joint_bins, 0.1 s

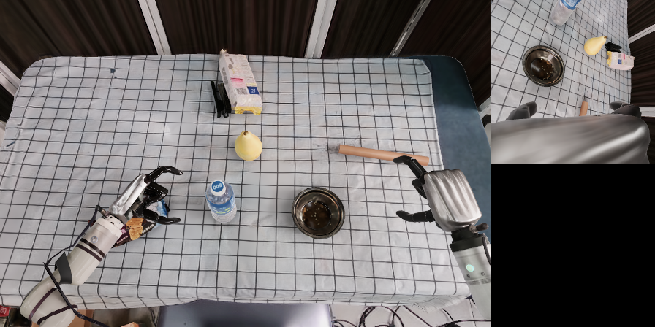R joints 24 -66 3 -89 -81 78 0, 424 -347 221, 39 59 -71, 83 11 55, 98, tips -19 67 139, -24 155 141, -27 81 82, -41 82 70, -57 80 61. L joints -10 -110 -58 -71 -24 -18 101, 438 114 149, 2 -96 -27, 100 2 0, 97, tips -17 64 141, -9 150 147, 9 80 90, 27 80 84, 43 78 76. Camera 209 -42 856, 40 0 -92, -2 -100 -1

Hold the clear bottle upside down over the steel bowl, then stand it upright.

128 128 128 128 128 128 128 248 128 128 128 128 128 128 128 128 128 128 128 128 128 128 128 128 128 128 128 128 128 128 254 128 128 128 128 128 128 128 128 128 128 128 128 128 128 128
